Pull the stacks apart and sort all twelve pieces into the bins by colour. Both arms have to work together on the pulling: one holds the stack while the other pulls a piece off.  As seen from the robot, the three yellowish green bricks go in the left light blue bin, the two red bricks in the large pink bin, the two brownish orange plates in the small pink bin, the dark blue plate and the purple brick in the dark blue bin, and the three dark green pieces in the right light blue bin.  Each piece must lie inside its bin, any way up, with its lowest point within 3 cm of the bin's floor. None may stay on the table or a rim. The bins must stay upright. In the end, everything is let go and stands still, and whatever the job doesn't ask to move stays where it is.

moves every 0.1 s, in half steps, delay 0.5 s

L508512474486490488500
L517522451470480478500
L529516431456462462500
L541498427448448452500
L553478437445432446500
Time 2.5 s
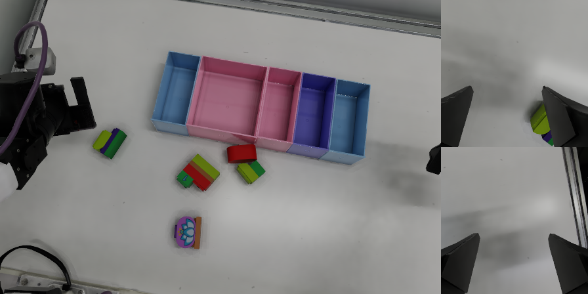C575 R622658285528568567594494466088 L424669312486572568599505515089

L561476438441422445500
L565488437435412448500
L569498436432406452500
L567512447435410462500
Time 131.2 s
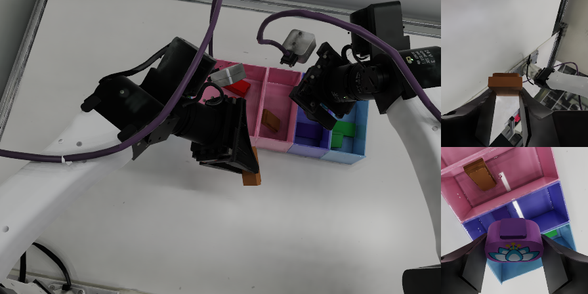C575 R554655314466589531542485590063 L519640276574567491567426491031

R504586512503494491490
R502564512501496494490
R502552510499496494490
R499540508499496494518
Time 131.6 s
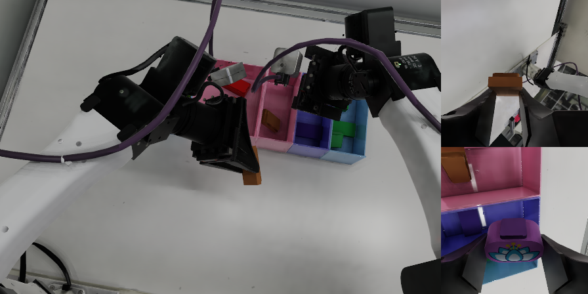C575 R556662319467588534521471593063 L519640277574567491566426491031

R501532508501496496518
R501528508501496496517
R499526508501496496500
R499520508
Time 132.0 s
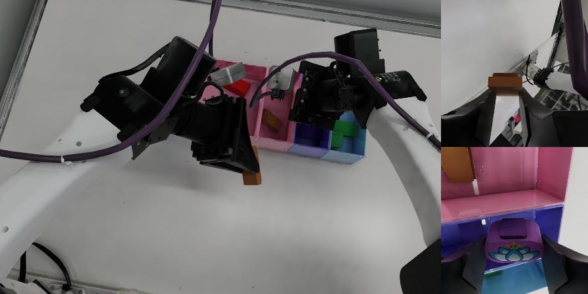C575 R556671319468589533519472594063 L519640277574567491566426491031

R499520508
R501520506
R501518504
R500510500
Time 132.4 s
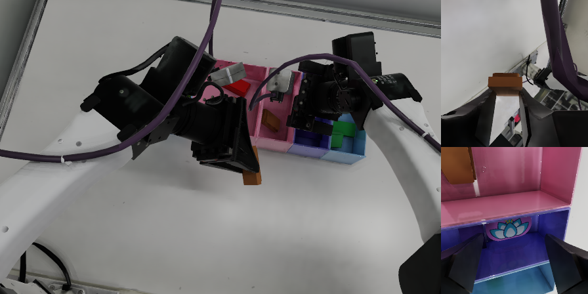C575 R556673318468589533519472594079 L519640277574567491566426491031

hold
R498496500
R500496500
R500496500
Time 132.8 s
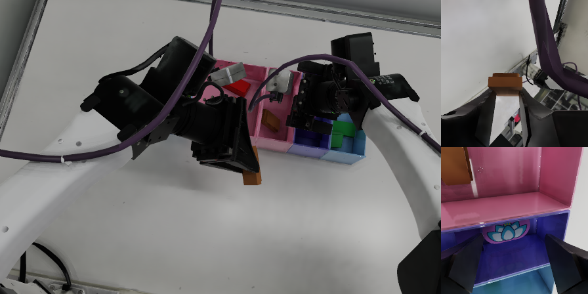C575 R556675319469589533517471594079 L519640277574567491566426491031

R500496500
R500496500
R500496500
R500496500
R500496498
R498496500
R498496500
R500492488496500499500
R501488478492502499500
R501462465490502500500
R502436459488504500500
R502392473497512505500
R501348494510522511500
R512324488520542523500
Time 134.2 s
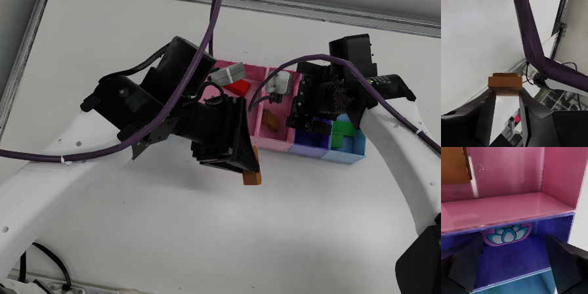C575 R557676319470590532517472594079 L519640277574567491566426491031

R526324470521558533500
R536350434517570542500 L498512511521514505490
R547378416514578548500 L493526521540530510490
R545412404512578553500 L501540546569554515490
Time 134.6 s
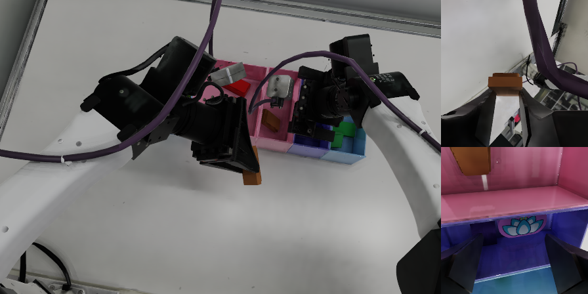C575 R557671315470591527520478596079 L519640277574567491566426491031

R537428403513574557500 L506554564591572524490
R525442403515570558500 L517560572600586529490
R521448404518568560500 L522560574604594532490
R515466404517562556500 L524556575603598534490
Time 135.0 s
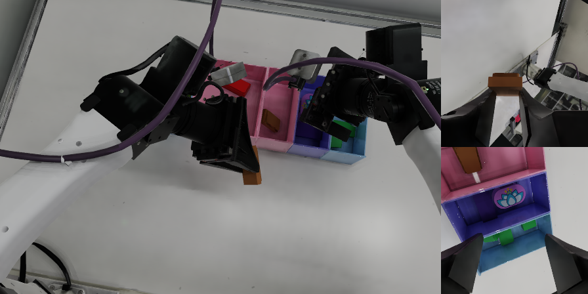C575 R562648306469584544548474584079 L519640278574567492566426485031

R513482405516554552500 L522552577601598539490
R509494428512538539500 L524548577600598541490
R506500448510524525500 L526544575596600542490
R499494482508512515500 L537538569591592538490
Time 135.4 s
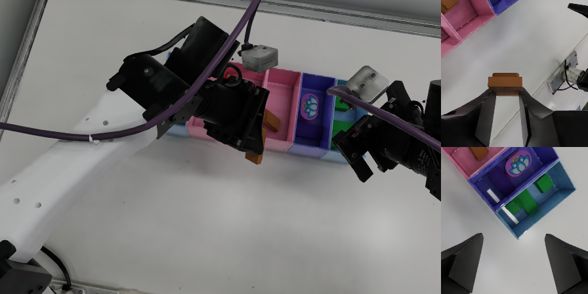C575 R569642287470576558579485560079 L524645290567574499557448436031

R496494499506506511500 L545532570587586535490
R497492509506504509500 L547542553567560524490
R498490511507502507500 L549552539547540513490
R498490511507502505500 L530572522528522508490
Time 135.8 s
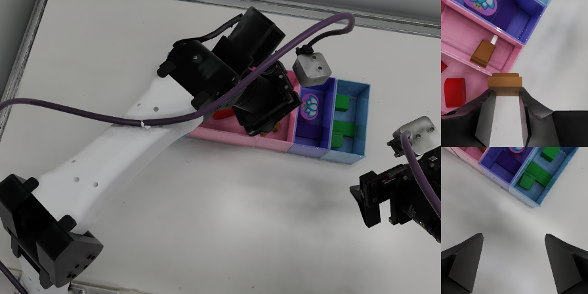C575 R573642271472568568592498540079 L532650303559580509523494403031

R497490509507502505500 L516590512517512505490
R497492507505500505500 L499604496506506509490
R499492504 L494590489502504510490
R498494502 L501552492503504506490
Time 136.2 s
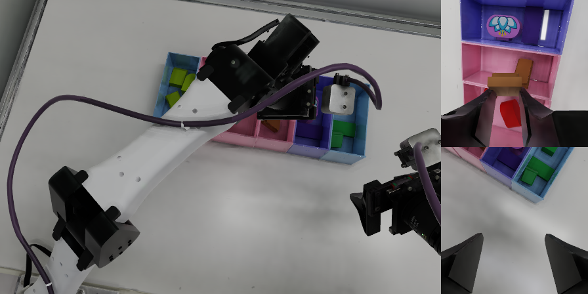C575 R572643270472568568593500538079 L539655311555582517490527404031

L500538490503504508490
L498528490503504508514
L496528488501504508510
L496530486501504508510
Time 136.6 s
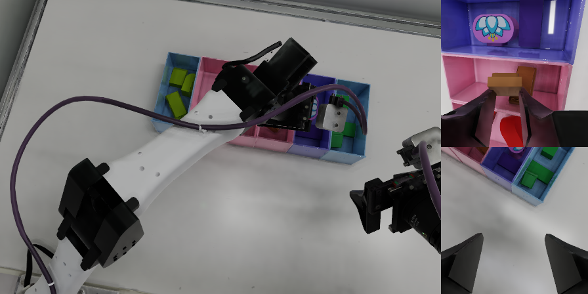C575 R572642271471566570593501537079 L540669311552584516485528405031

L496530486501504508500
L496528486501504508500
L496524488501504508500
L496520488501504506500
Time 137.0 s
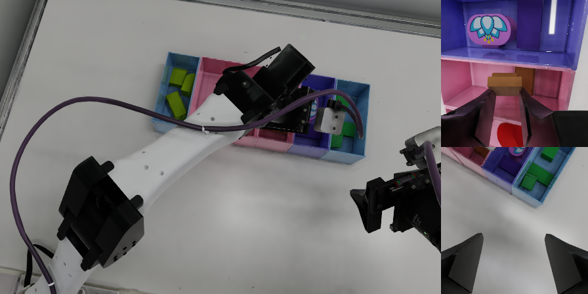C575 R572641271471565570593501537079 L540670311553583517485529405041

L499512494
L497508496
hold
hold
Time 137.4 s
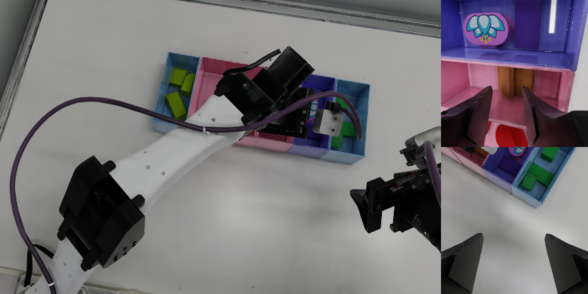C575 R572641271471565570593501537079 L540673311552584517484528405041

hold
hold
L493494493496498503500
L485490484493498507500
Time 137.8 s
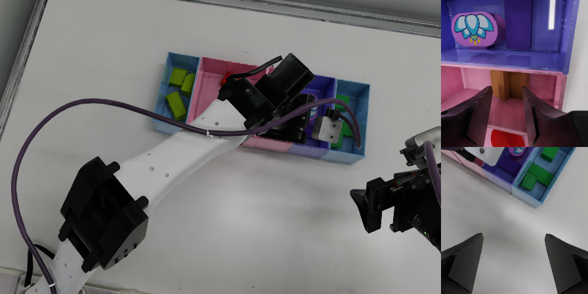C575 R572641271471565570593501537079 L540674310550585516482529406041

L483464480491498507500
L480434477491498507500
L478396501498494498500
L472374527504490487500
L428380546503482483500
L388382560503476481500
L347386567501468480500
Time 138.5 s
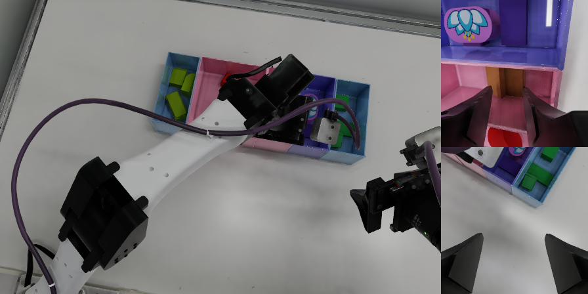C575 R572641271471565570593501537079 L538674308547587514481525405041

L331396561501466478500
L334416538501466478500
L341430519501470478500
L342442503501470478500
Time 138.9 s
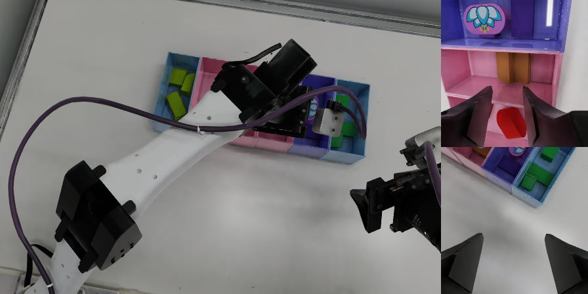C575 R572641271471565570593501537079 L532663312548586517486527405041

L345444492502470475500
L347450478504468475500
L345456468506466477500
L355470452507466479500
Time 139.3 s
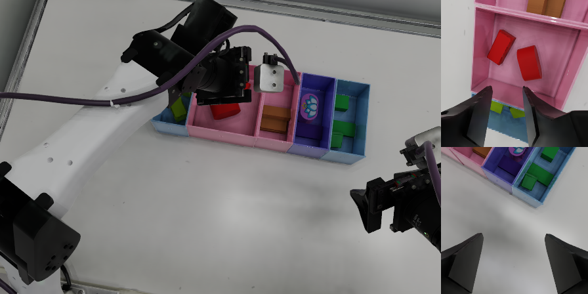C575 R572642271471565570593502537079 L502654321548584526507526404041

L363480441505468479500
L397488448503474481500
L424492457502478486500
L468488479502490488500
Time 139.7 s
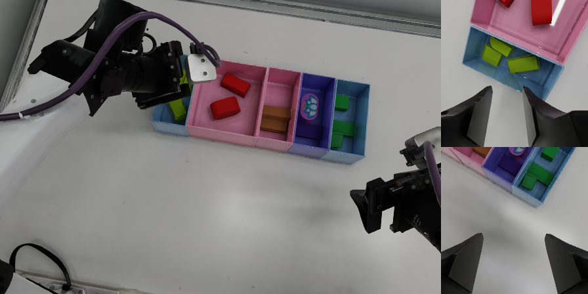C575 R572642271471565570593502537079 L475652317547582534525525406041

L496488488502496489500
L506484497502498489500
L508482497502500489500
L505484495500498490500
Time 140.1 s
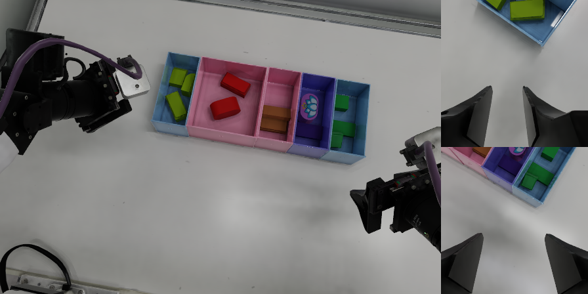C575 R572642271471565570593502537079 L453652309543580543542524413041

L505484495500498490500
L505484495501498492500
L504488497501498494500
L500494498
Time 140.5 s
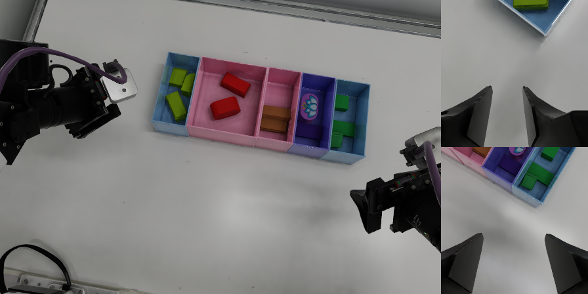C575 R572642271471565570593502537079 L452652308543579543543524413041

hold
L498504500
L498504500
hold
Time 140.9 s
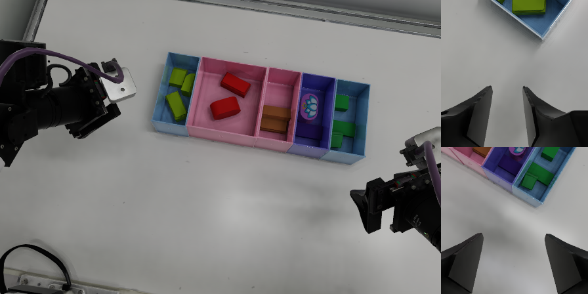C575 R572642271471565570593502537079 L453650307546577544544523413041

hold
hold
hold
hold
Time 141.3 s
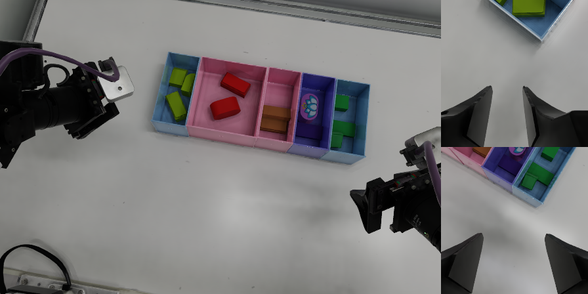C575 R572642271471565570593502537079 L453650307547577544545522414041

hold
hold
hold
hold
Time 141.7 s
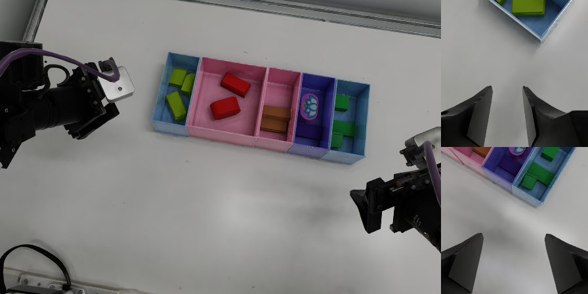C575 R572642271471565570593502537079 L453650307546577544545522414041

hold
hold
hold
hold
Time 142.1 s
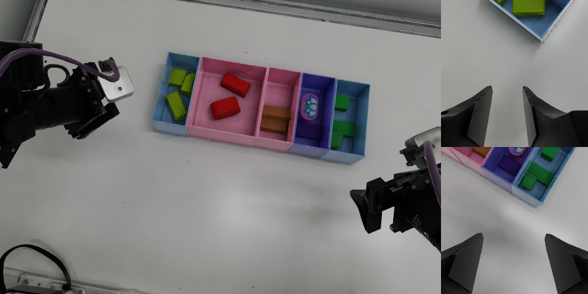C575 R572642271471565570593502537079 L453650307547577544545523414041

hold
hold
hold
hold
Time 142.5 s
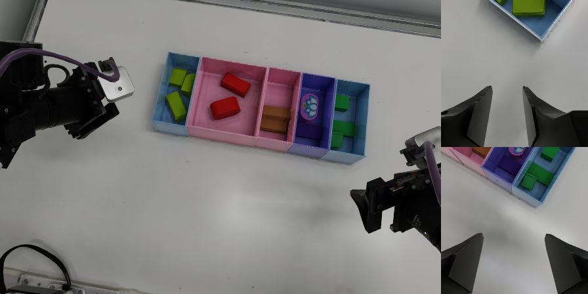C575 R572641271471565570593501537079 L453650307547577544545523414041

done
